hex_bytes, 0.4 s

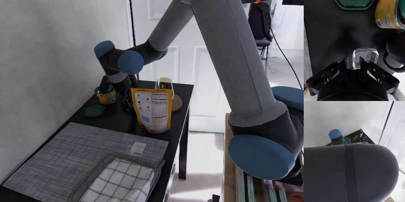R -116 503 759, 24 96 12, 4 -14 99, 38. Camera 536, -3 54 84, 100 6 0

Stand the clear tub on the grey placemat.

8048018037FB804802FF6
